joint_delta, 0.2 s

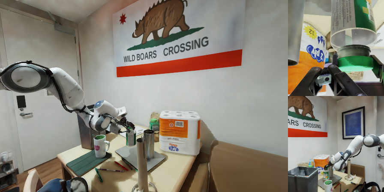R joints 3 38 -1 -105 -1 192 0, 815 34 222, 75 4 -66, -4 100 1, 58. Camera 230 -627 566, 74 66 -11, 66 -75 -2

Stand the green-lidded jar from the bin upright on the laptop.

R501562495551498518495460
